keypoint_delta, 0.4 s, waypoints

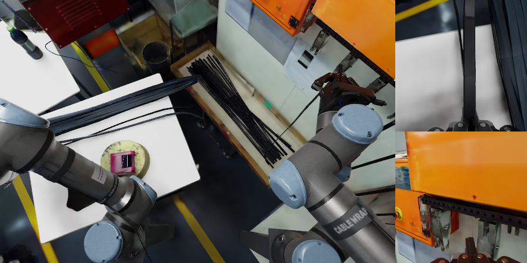R 371 558 398, 32 11 94, 95 0 -32, 0. L -752 1016 329, -19 98 0, -22 -4 98, 6. Camera 1071, -3 93 36, 100 4 0

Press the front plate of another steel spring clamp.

R500500500 L442528465512503481515500495
